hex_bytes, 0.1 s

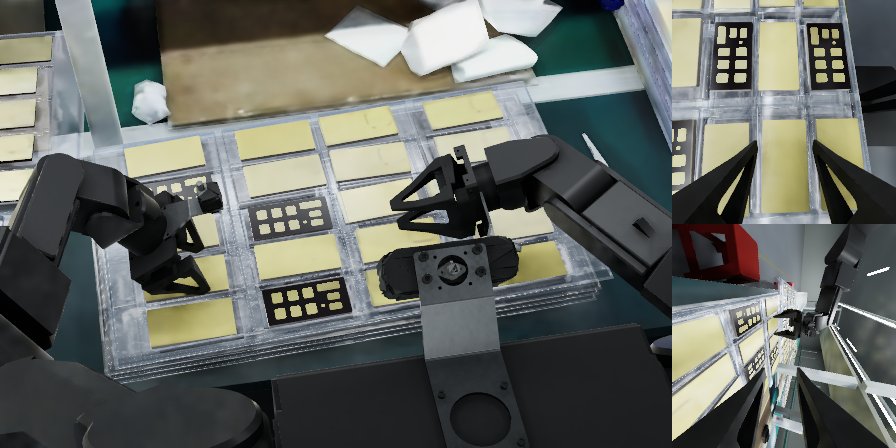R 78 1041 849, -95 26 -16, -26 -97 -4, 35. L -171 1131 837, 54 84 9, 18 -1 -98, 62. Camera 1170, 0 78 62, 100 0 0

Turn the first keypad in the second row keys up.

800800800800800800A398087FC806805806800637
